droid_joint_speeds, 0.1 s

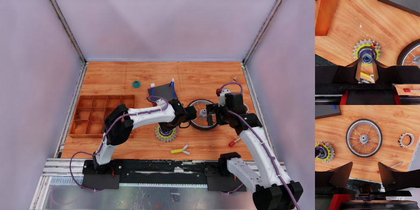R joints 11 49 46 -48 0 0, 216 -264 150, 61 12 -78, 19 -98 0, 87. L joints -66 118 96 -74 -29 -102, 200 -13 74, 39 30 -87, 57 -82 -3, 35. Camera -181 8 936, 51 3 -86, 2 -100 -2

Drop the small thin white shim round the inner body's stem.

[0.00, 0.00, 0.00, 0.00, 0.00, 0.00, 0.00, -0.02, 0.00, -0.01, -0.01, 0.00, -0.02, 1.00]
